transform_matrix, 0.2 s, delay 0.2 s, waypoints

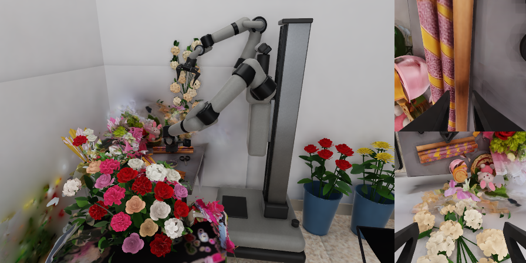R 395 -148 428, 29 0 -96, 96 0 29, 89. L 461 -50 34, 10 -64 -76, -12 75 -65, 23. Camera 131 1233 631, 13 -93 -34, -99 -14 0
right matrix: -0.002 0.956 0.292 0.395 1.000 0.002 0.003 -0.148 0.003 0.292 -0.956 0.428; gripper: 0.089
left matrix: -0.987 -0.124 0.098 0.461 -0.158 0.750 -0.642 -0.050 0.006 -0.649 -0.761 0.034; gripper: 0.023

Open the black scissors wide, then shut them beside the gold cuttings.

left matrix: -0.959 -0.263 0.108 0.449 -0.269 0.718 -0.642 -0.035 0.091 -0.645 -0.759 0.049; gripper: 0.022
